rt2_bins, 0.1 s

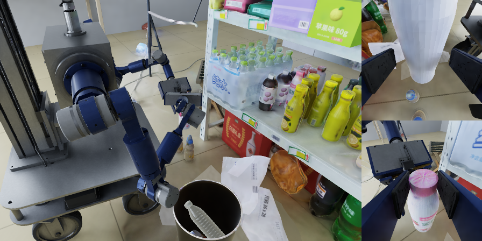R 408 66 452, 41 84 -35, 90 -44 0, 36. L 409 92 356, 0 -86 -50, -100 1 0, 78. Camera 6 -865 998, 31 76 -56, 93 -38 0

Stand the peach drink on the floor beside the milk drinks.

0 128 128 128 128 128 128 255 128 125 126 128 128 128 29
